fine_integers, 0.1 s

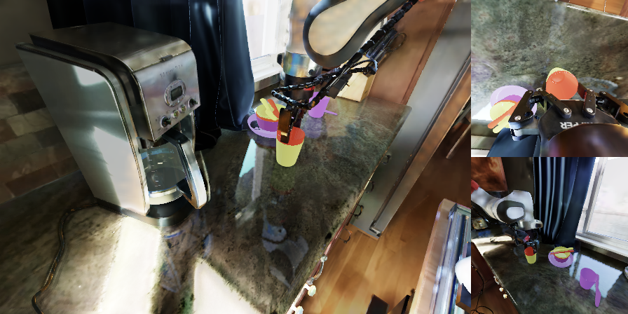R 503 17 97, 0 0 -100, -17 99 0, 76. Camera 242 518 426, 55 -58 -60, -73 -68 0
50301,1658,9661,-2705,31277,26,7621

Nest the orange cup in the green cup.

50097,1566,9658,-2678,31318,-2,3674
